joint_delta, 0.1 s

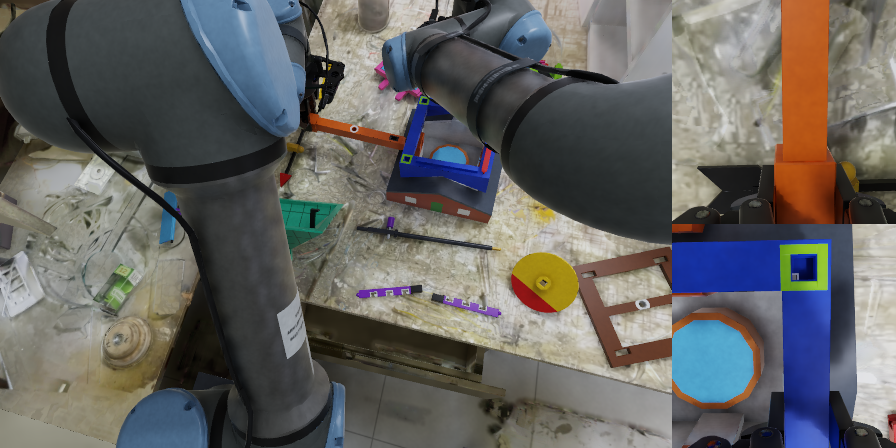R joints -60 -136 -76 -61 91 -56, 694 -12 130, -4 -1 -100, 100 -9 -4, 23. L joints -74 -129 -98 -42 90 110, 645 308 82, 0 0 -100, -100 9 0, 29. Camera 91 7 885, 36 21 -91, 23 -96 -13

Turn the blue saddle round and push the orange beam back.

R499496500500500500477 L500500500500500500471
